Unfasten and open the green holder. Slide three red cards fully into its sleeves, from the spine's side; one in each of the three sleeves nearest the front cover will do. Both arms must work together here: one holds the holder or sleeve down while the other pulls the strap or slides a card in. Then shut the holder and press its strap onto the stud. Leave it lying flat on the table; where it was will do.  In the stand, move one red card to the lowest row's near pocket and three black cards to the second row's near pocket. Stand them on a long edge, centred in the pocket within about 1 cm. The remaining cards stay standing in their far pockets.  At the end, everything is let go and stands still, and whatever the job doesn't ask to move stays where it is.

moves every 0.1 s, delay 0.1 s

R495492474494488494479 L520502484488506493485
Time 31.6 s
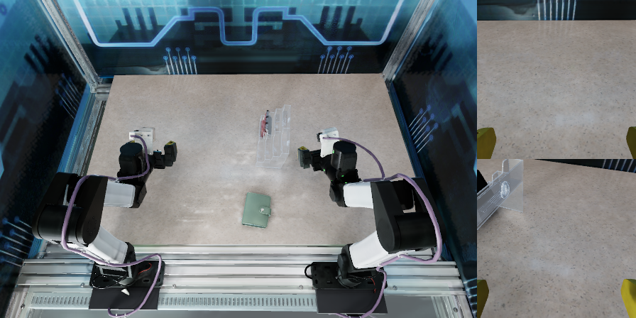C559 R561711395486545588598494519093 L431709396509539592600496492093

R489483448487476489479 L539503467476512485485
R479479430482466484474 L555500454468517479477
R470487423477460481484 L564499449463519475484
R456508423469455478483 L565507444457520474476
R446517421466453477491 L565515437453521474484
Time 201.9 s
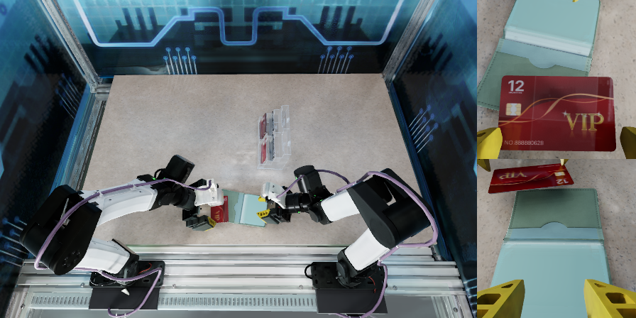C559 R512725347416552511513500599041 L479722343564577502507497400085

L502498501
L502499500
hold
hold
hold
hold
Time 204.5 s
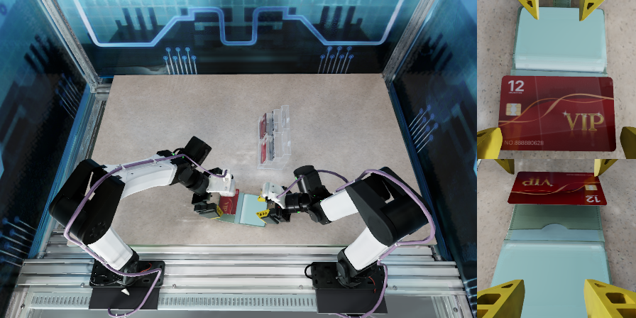C559 R511725347415551511512500599041 L486720349557581490488496401085

R502502500
R502502500
R502503500
R502503500 L505501500
R501503499 L511502499
R501503499 L515502499
R502503500 L516501502
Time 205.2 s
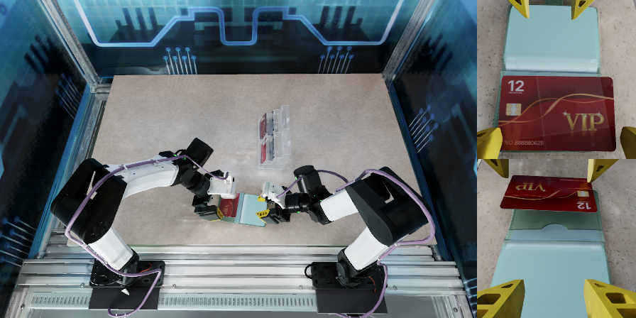C559 R511725347415551511512500599041 L487721347556582487486494401085

R502502500 L514498507502497499500
R502502500 L513498510503496499500
R502503500 L512499510504496499500
R501503500 L513500510504496499500
R501503499 L512501511504496499500
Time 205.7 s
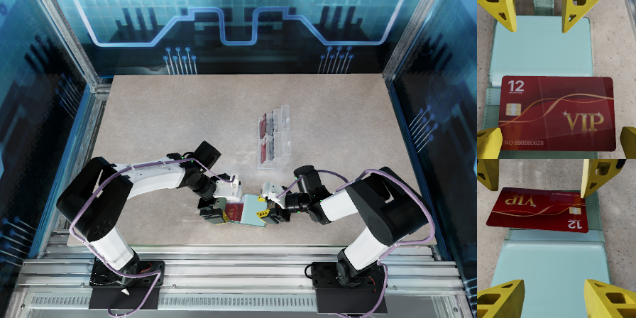C559 R511725347415551511512500599041 L490722345555582485485492401085

R502502500 L512501511504496499500
R502503500 L511501512504496499500
R502502500 L509499512504496499500
R502502500 L507498512504496499500
R502503500 L506497512504497499500
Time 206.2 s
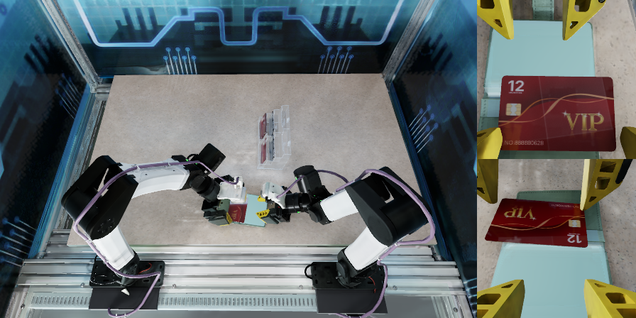C559 R511725347415551511512500599041 L493724345555582485485492401085

R501503499 L505497511504497499500
R501503500 L505497511504497499500
R502503500 L504498510503497499500
R502502500 L504498509503497499500
R502502500 L503498507
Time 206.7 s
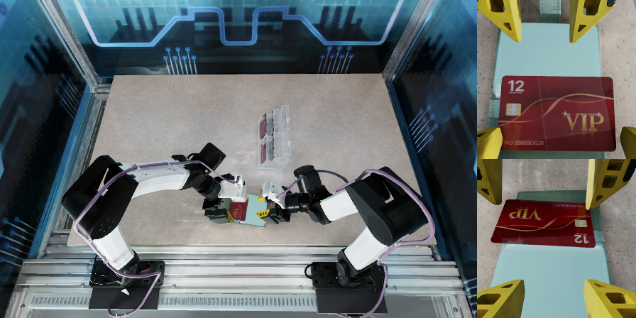C559 R511725347415551511512500599041 L493723346556582487487494401085

R502503499 L502499504
R502503499 L501500502
R502503500
R502503500
R502503500
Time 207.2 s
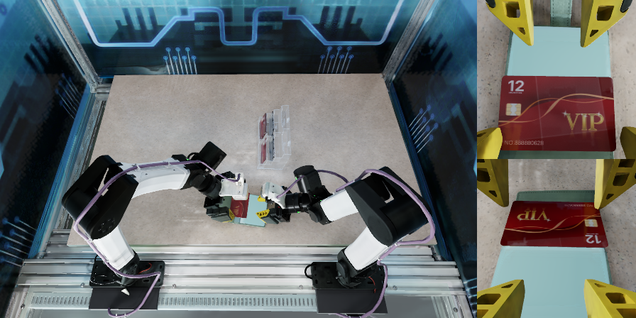C559 R511725347415551511512500599041 L494723348556582490489496401085

R502502500 L500503499
R502502500 L500505499
R502503500 L500507499
R502503500 L499507499
R502503499 L498508498
R501502499 L497508497
R502503500 L497507497
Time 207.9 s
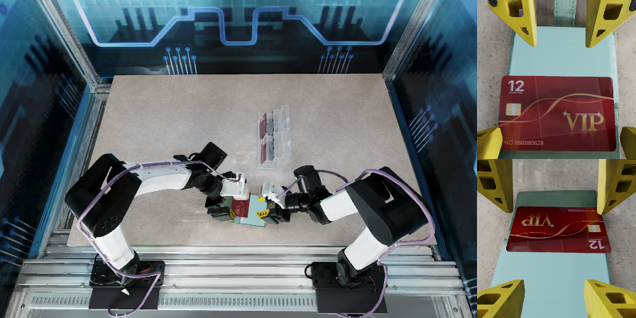C559 R511725347415551511512500599041 L495724349557582491489497401085

R502502500 L496507496
R502503499 L495506495
R502503500 L495506495
R502503500 L495506495
R502503500 L495506495
R502503500 L495506495
R502503500 L495506495
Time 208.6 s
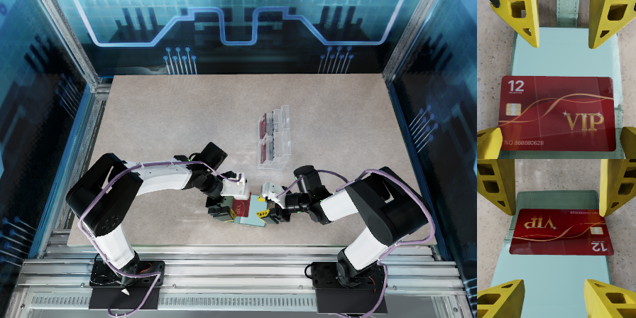C559 R511725347415551511512500599041 L495725349557581491489497401085

R502503500 L496504496
R502503500 L497503497
R501502499 L497503496
R501502499 L497502496
R501502499 L497502496
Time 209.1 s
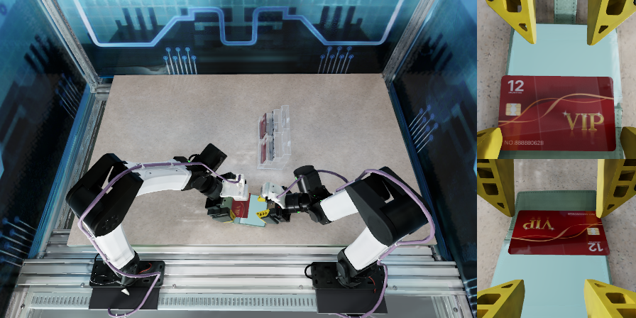C559 R511725347415551511512500599041 L495725349557581491489497401085

R501502499 L497502497
R501502499 L497502497
R501502499 L498501497
R501502499 L498501497
R501502499 L498501497
R501502499 L498501498
L498501498
R501502500 L498501497
L499501497
L499501498
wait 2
L497497499500501502500
L496493499500501504500
L490493501501501503500
L487492504
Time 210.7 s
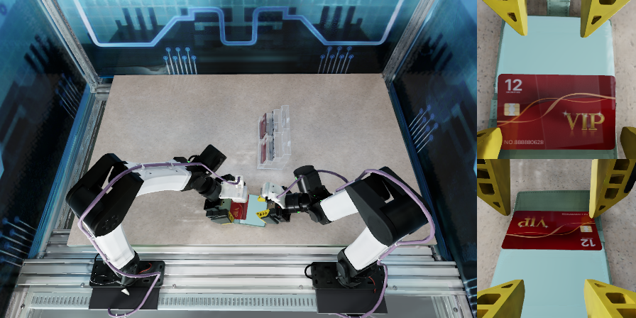C559 R511725347415551511512500599041 L493726347555583488488494401085

L491490508504500500500
L491489510505500498500
L493488512506500497500
L495487513507500496500
L497487513507500496500
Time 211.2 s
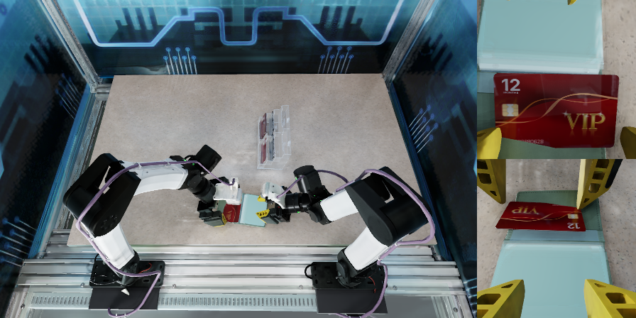C559 R511725347415551511512500599041 L488728345551585485488490401085

L502488512507500496500
L507490511507500496500
L510491511507500495500
L511492511507500495500
L511492512507500495500
L510491512507500495500
L510492512507500496500
L510492512507500496500
L510491512507500496500
L509492511506500496500
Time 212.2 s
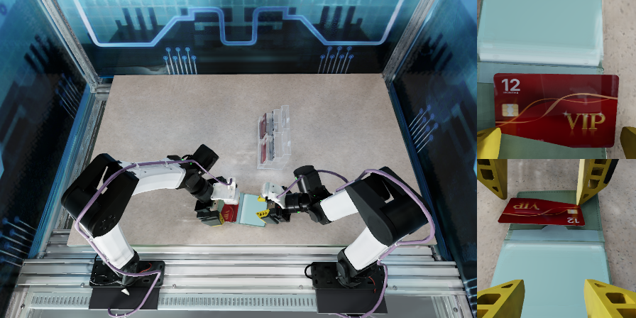C559 R511725347415551511512500599041 L486728346551585485488490401085

L509492511506499496500
L507492510505499497500
L505493508504499497500
L503494505502499498500
L502495504
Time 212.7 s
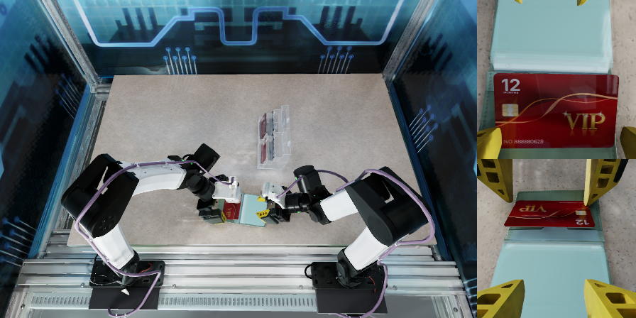C559 R511725347415551511512500599041 L488727348553584489488495401085

L501496502
L501498501
L501498501
L501498501
hold
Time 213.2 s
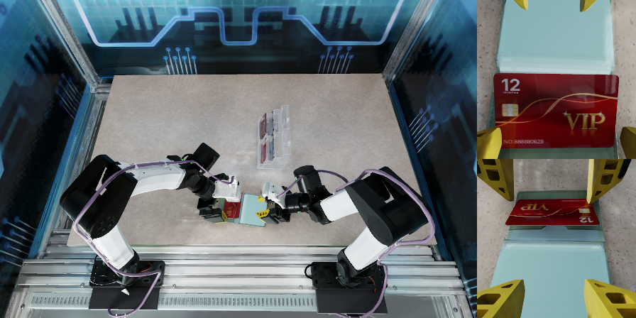C559 R511725347415551511512500599041 L489726348554584490488496401085

hold
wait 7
R502498499500501497500
R502495498500502496500
R502494498500502499500
R502493498500502504500
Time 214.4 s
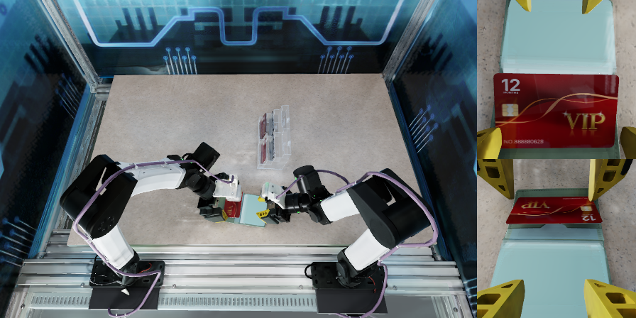C559 R512725347416553512514499599041 L489726349554584490488496401085

R501493498501500509500
R501492498501499512500
R499492499502498513500
R499491499502498514500
R498491499502498511500
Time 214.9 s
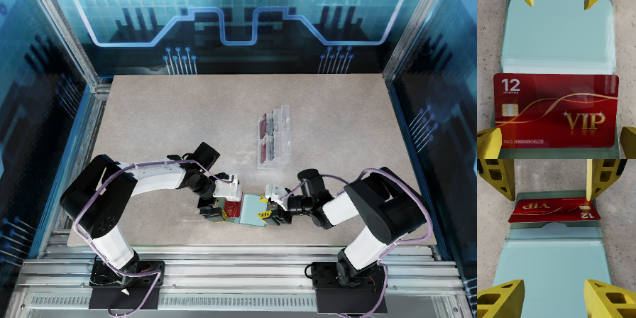C559 R513725346413547514516500599041 L489726349554584490488496401085

R498491499502498508500
R498494499501498506500
R498498499501498505500
R498499499501498504500
R499502499500498503500
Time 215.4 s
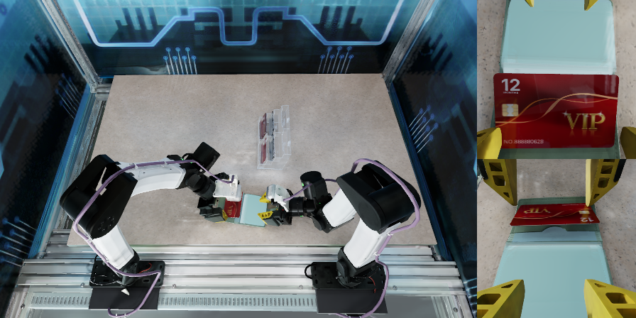C559 R512725346410541514515500599041 L489726349554584490488496401085

R500504499
R500505498
R501504499
R502504498
R502504498
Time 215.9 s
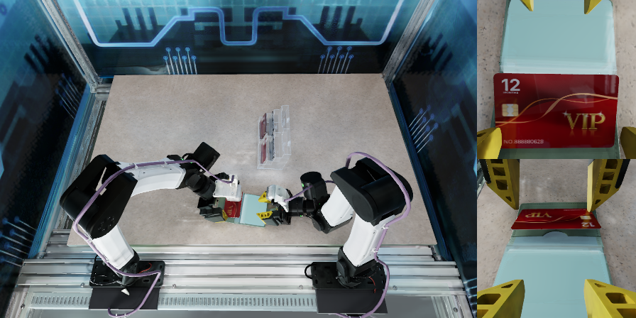C559 R512725346409538513514499599041 L489726349554584490488496401085

R502504498
R502504498
R502504498
R502504498
R502504499
R502504499 L500500501500500502500
R502504498 L500499501500501504500
R502504498 L499500501499501506500
R502504499 L497502500499500508500
R502504499 L495507498499500510500
R502504498 L493510498498500511500
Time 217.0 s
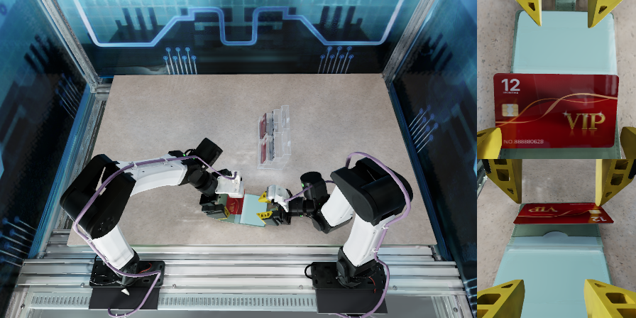C559 R512725346409538513514499599041 L491722350553584491488497401085

R502504498 L493511498498500511500
R502504498 L492513499498499511500
R502504498 L492516497498499512500
R502504499 L492518496498499512500
R502504499 L492518497498499512500
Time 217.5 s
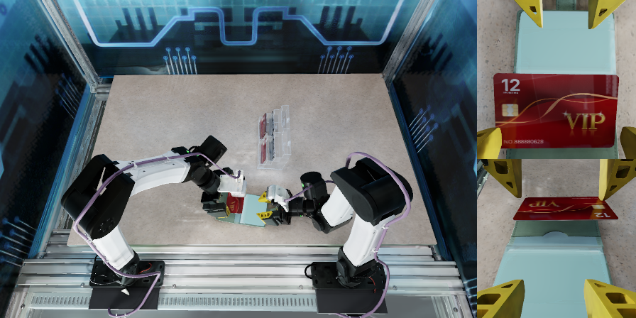C559 R512725346409538513514499599041 L491721350548587491487497401085

R502504498 L492517498498499511500
R502504498 L492517499498499512500
R502504498 L492517498498499512500
R502504498 L492517498498499510500
R502504498 L491517497498498509500
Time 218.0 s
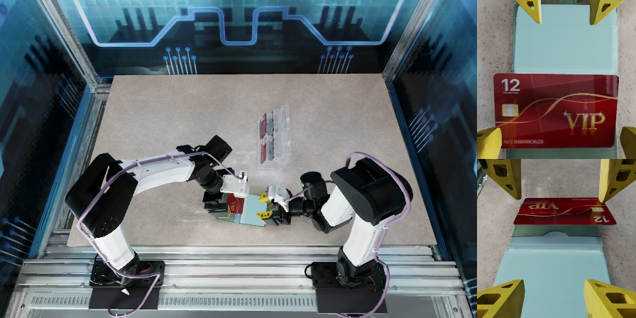C559 R512725346409538513514499599041 L491721350542590492487497401085

R502504499 L491517498498498508500
R502504499 L492516498498499507500
R502504499 L493516498498499506500
R502504498 L494513498498499505500
R502504498 L496508498499500504500
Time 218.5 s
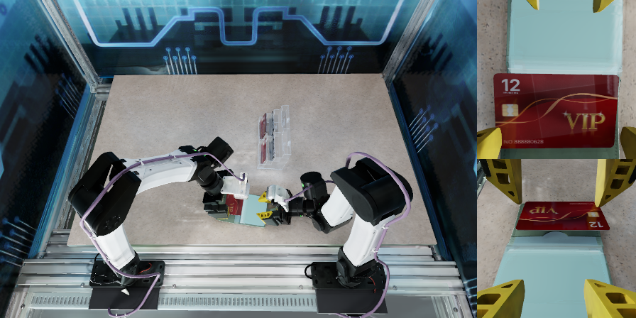C559 R512725346409538513514499599041 L490724350538592491488495401085

R502504498 L497504498
R502504498 L498502499
R502504498 L499501500
R502504499
R502504499
R502504499
R502504498
R502504498 L501501499
R502504498 L502502498
R502504499 L503502498
R502504499 L505502498
R502504498 L505502499
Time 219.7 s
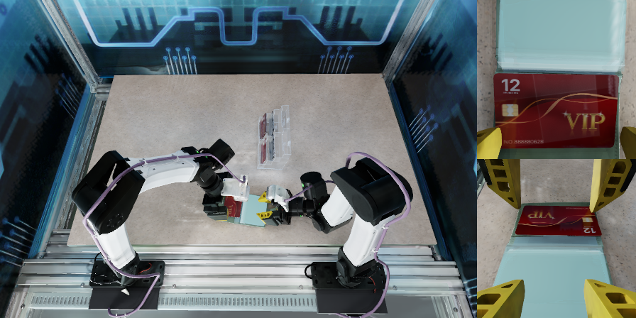C559 R512725346409538513514499599041 L489725349535593490488494401085

R502504498 L504501500
R502504498 L503500501
R502504499 L503499502
R502504499 L503499502
R502504498 L503499502
R502504498 L503499502
R502504498 L502499501
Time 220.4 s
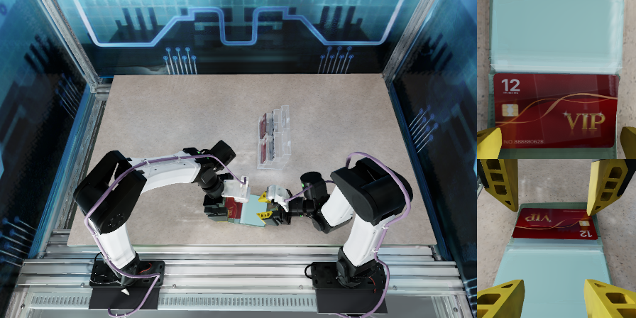C559 R512725346409538513514499599041 L489726348534593489488493401085

R502504498 L502499501
R502504498 L502499501
R502504499 L501499502
R502504499 L501500501
R502504498
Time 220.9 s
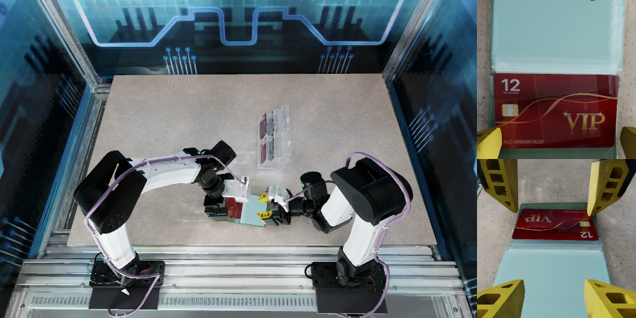C559 R512725346409538513514499599041 L490726349535593490488494401084

R502504498
R502504498
R502504499
R502504498 L502500500
R502504499 L504499501
R502504498 L507500500
R502504499 L509500500
R502504498 L511499500
R502504498 L511499501
R502504498 L508499502
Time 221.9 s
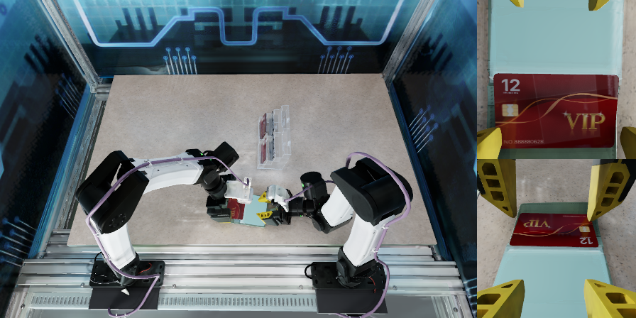C559 R512725346409538513514499599041 L491726348534593490488494401084

R502504499 L506499502
R502504499 L506499503
R502504498 L506499503
R502504498 L506499503
R502504498 L506498502
R502504498 L506498503
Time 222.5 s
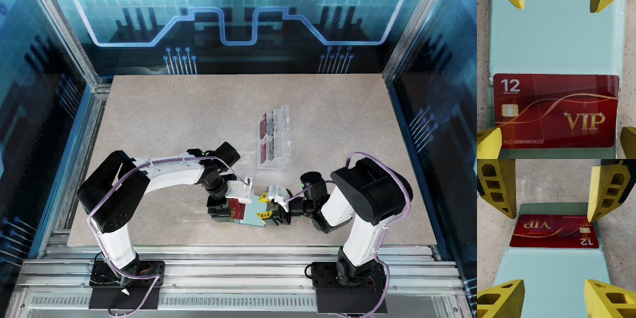C559 R512725346409538513514499599041 L492727348534594490488493401084

R502504498 L506498502
R502504499 L506498502
R502504499 L506497503
R502504498 L506497503501500497500
R502504498 L504497503
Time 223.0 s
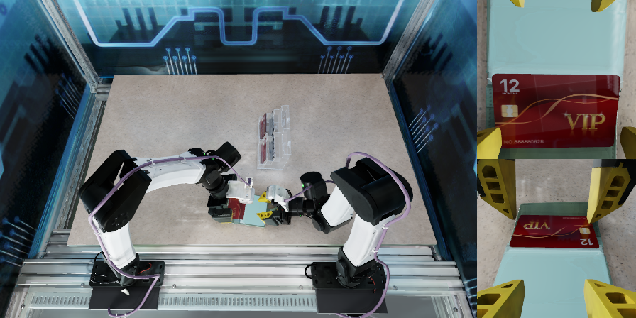C559 R512725346409538513514499599041 L492727348533594489489493401084

R502504498 L502497503
R502504499 L500496503
R502504499 L498496504501500498500
R502504498 L497496504
R502504498 L495495504501500499500
R502504498 L494495503
R502504499 L493495503
R502504499 L493495503
R502504498 L493495503
R502504498 L493495503
R502504498 L493495503
R502504498 L493495502
R502504498 L494496498
R502504498 L494496498
R502504498 L495497497
R502504498 L495498497
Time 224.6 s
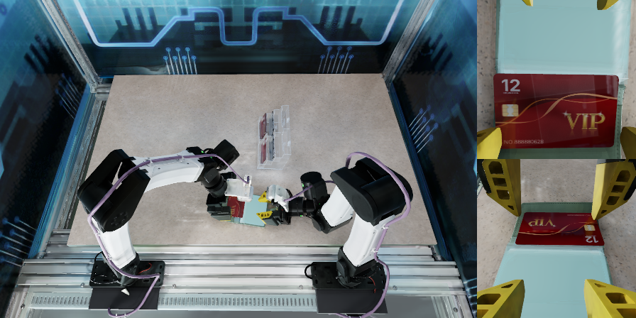C559 R512725347409538513514498599041 L491726350534594491488494401084

R502504498 L495500496
R502504498 L496502496
R502504498 L498503496
R502504498 L498504496
R502504498 L498504496
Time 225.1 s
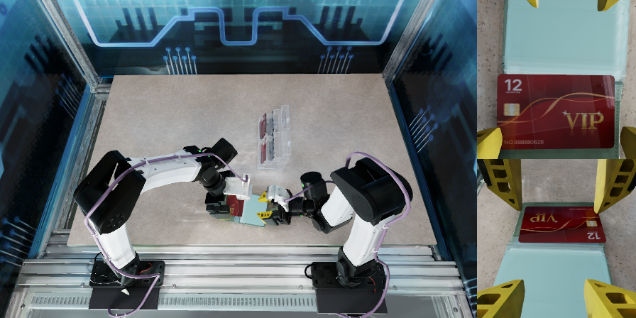C559 R512725347409538514514498599041 L490725350535593492488495401084

R502504498 L498504496
R502504498 L498504496
R502504498 L498503496
R502504498 L499503497
R502504498 L500502498
R502504498 L500502498
R502504498 L500502499
R502504498
R502504498
R502504498
R502504498
R502504498 L499502500
R502504498 L498501500499500498500
R502504498 L498501499498500496500
R502504498 L499500498498500495500
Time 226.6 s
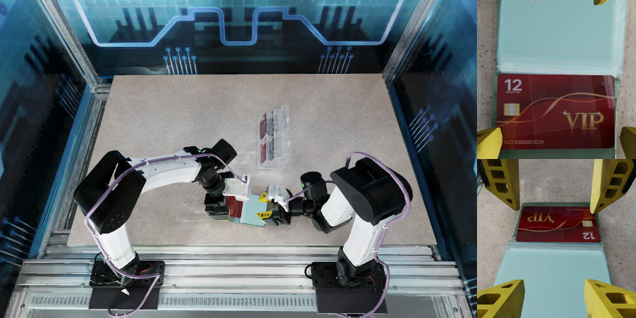C559 R512725347409538514514498599041 L489725349534594490489494401084

R502504498 L501497501499500493500
R502504498 L504495503500500491500
R502504498 L505493504501501490500
R502504498 L505493505502501490500
R502504498 L506492505503501490500
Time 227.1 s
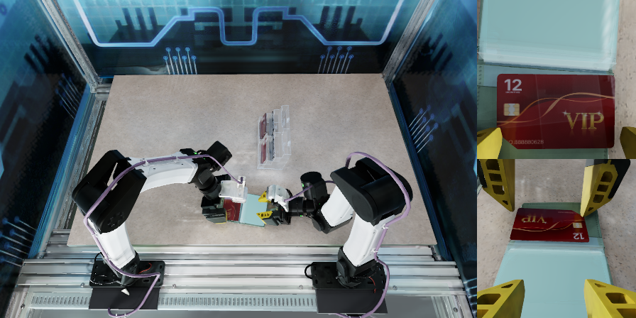C559 R512725347409538514514498599041 L488727347537592486490489401084

R502504498 L506492505503501489500
R502504498 L507491505503502491500
R502504498 L508491506503502492500
R502504498 L508491505504502494500
R502504498 L508491505503502494500
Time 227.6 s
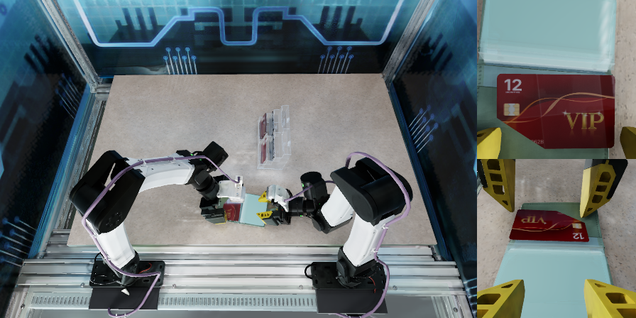C559 R512725347409538514514498599041 L488728347542590486490489401084

R502504498 L508491505503502495500
R502504498 L508491505504502495500
R502504498 L508491505504502495500
R502504498 L508491505504502495500
R502504498 L508491505504502495500
R502504498 L507492505503502495500
R502504498 L506492505503501495500
R502504498 L505494503502501497500
R502504498 L503496503
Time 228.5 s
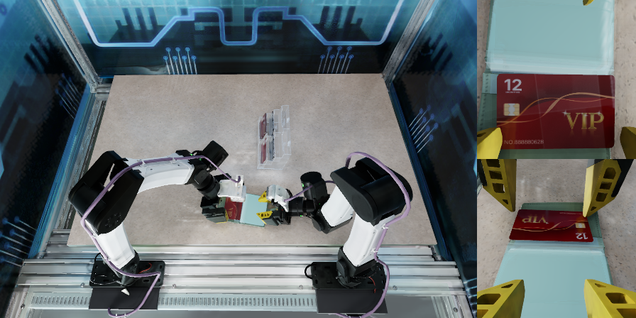C559 R512725347409538514514498599041 L489727348544589486489490401084

R502504498 L501498502
R502504498 L501498502
R502504498 L501498501
R502504498 L501498501
R502504498 L501498501
R502504498 L501498501
R502504498 L501498501
R502504498 L501498501
R502504498 L501498501
R502504498 L501498501
R502504498 L501498501
R502504498 L501499501
R502504498 L501499501
R502504498 L501499501
R502504498 L501498501
R502504498 L501499501
R502504498 L500499502
R502504498 L498499502
R502504498 L497499502
R502504498 L495500502
R502504498 L494501502
R502504498 L493502501
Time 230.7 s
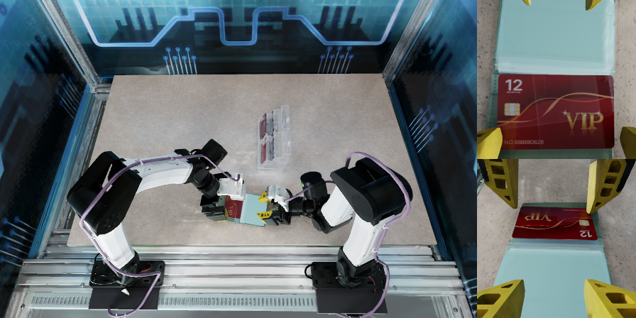C559 R512725347409538514514498599041 L489725349546588488489492401084

R502504498 L494504499
R502504498 L494506498
R502504498 L495506497
R502504498 L495507497
R502504498 L495507497
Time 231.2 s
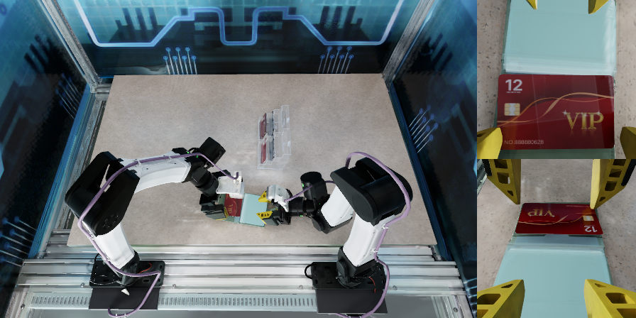C559 R512725347409538514514498599041 L489724350547587488489493401084

R502504498 L495506497
R502504498 L495507497
R502504498 L495506497
R502504498 L495506497
R502504498 L495506497
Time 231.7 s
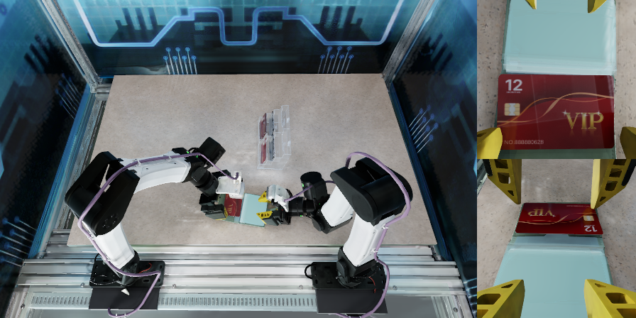C559 R512725347409538514514498599041 L489724350547587488488493401084

R502504498 L496506497
R502504498 L496506497
R502504498 L496506497
R502504498 L497505498
R502504498 L498503499
R502504498 L499502500
R502504498 L499502500
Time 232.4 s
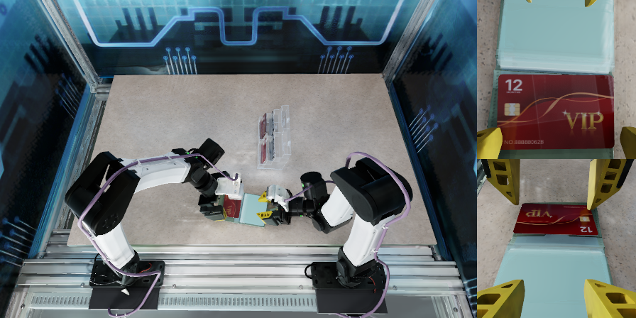C559 R512725347409538514514498599041 L488725349546588487488492401084

R502504498 L499502500
R502504498 L499502500
R502504498 L499502500
R502504498
R502504498
R502504498 L500501501500501499500
R502504498 L500500502500502498500
R502504498 L500500503500503497500
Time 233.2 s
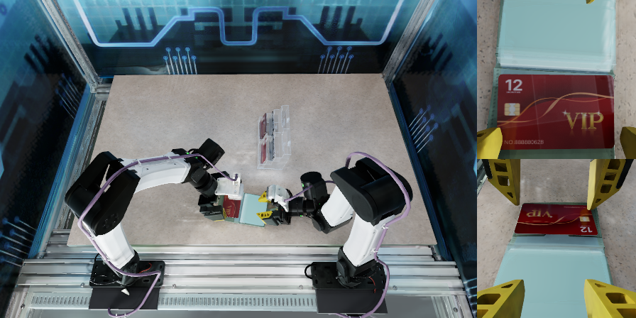C559 R512725347409538514514498599041 L488725349546588488488493401084

R502504498 L500499502500503496500
R502504498 L503497501500504495500
R502504498 L505496500499504495500
R502504498 L508496498499503495500
R502504498 L509496498499503495500
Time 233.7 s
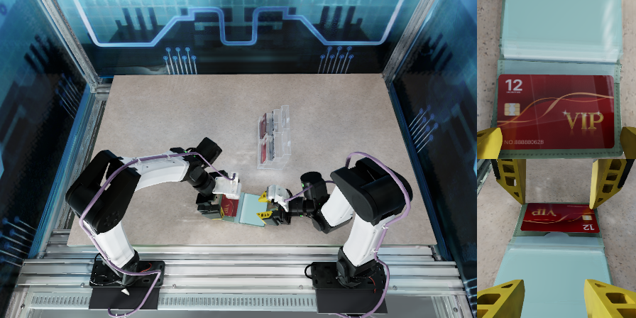C559 R512725347409538514514498599041 L486726350546588488486494401084

R502504498 L511495498499502495500
R502504498 L513495498499502495500
R502504498 L512494498499502495500
R502504498 L511494499499501495500
R502504498 L511493500500501495500
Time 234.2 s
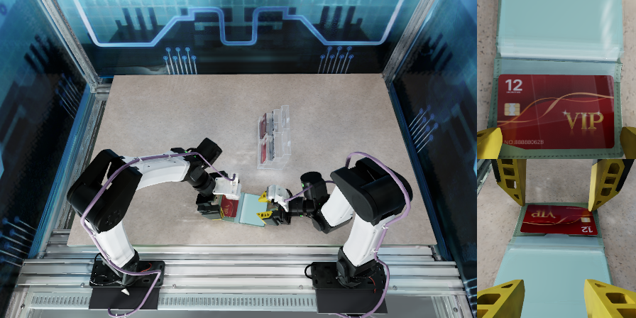C559 R512725347409538514514498599041 L486727350545588487486493401084

R502504498 L511493500500501495500
R502504498 L511493500500502495500
R502504498 L510493499499501495500
R502504498 L508494500500501496500
R502504498 L506495502
R502504498 L504496502
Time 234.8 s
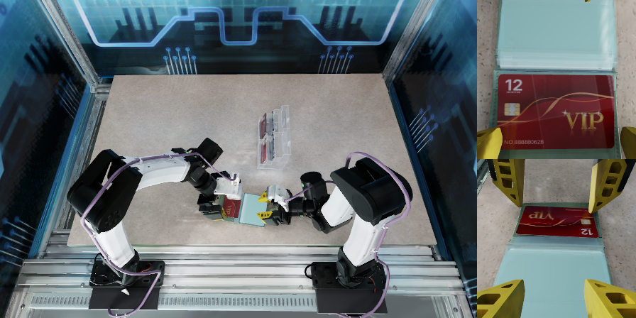C559 R512725347409538514514498599041 L488726350548586486484493402084

R502504498 L503497503
R502504498 L502497503
R502504498 L501498503
R502504498
R502504498
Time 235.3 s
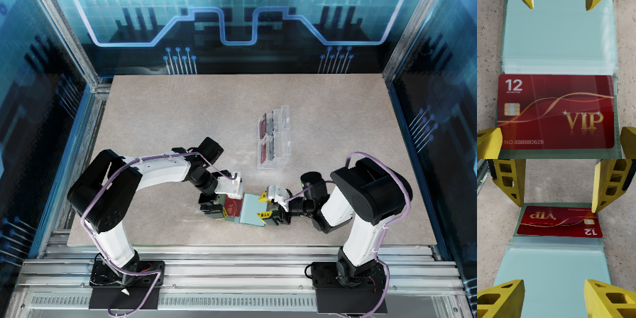C559 R512725347409538514514498599041 L489725350550586486484494402084

R502504498
R502504498 L501500500
R502504498 L502500500
R502504498 L503500500
R502504498 L504500500
R502504498 L505501500
R502504498 L504501499
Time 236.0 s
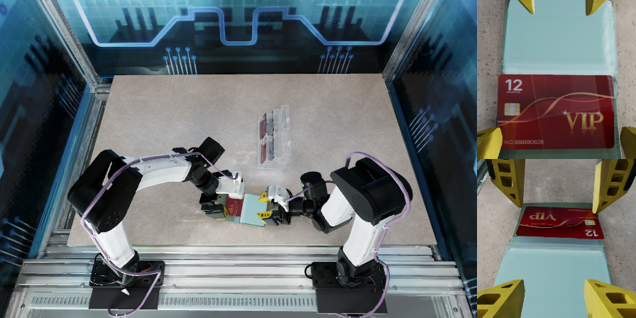C559 R512725347409538514514498599041 L490725350550586486484494402084

R502504498 L503502500
R502504498 L501503500
R502504498 L500503501
R502504498 L499503501
R502504498 L499503501
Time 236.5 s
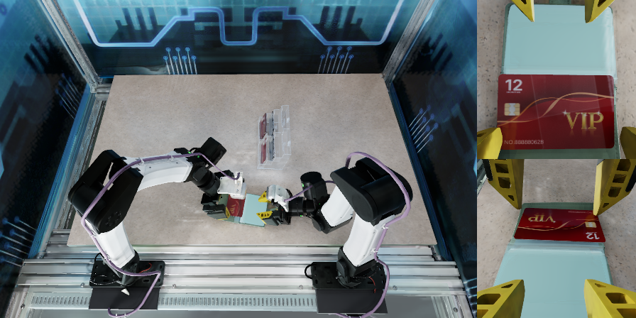C559 R512725347409538514514498599041 L491725350550585486484494402084

R502504498 L499502501
R502504498 L499501501
R502504498 L500501501
R502504498
R502504498
R502504498 L499502501
R502504498 L499502501
R502504498 L499502501
R502504498 L499502500
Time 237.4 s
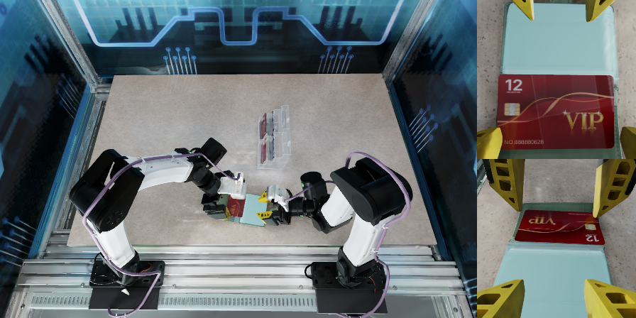C559 R512725347409538514514498599041 L491725350550585486484493402084

R502504498 L499502500
R502504498 L498502500
R502504498 L498502500
R502504498 L498502499
R502504498 L498502499
R502504498 L499502499
R502504498 L499502499
R502504498 L498502499
R502504498 L498502499
R502504498 L498502499
R502504498 L499501499
R502504498 L499501499
R502504498 L499501499
R502504498 L499501499
R502504498 L499501499
R502504498 L499501499
R502504498 L499501499
R502504498 L499501499
R502504498
R502504498
R502504498
R502504498
R502504498 L500501499
R502504498 L502501498
R502504498 L503501498
R502504498 L505501498
R502504498 L506500497
R502504498 L508499497
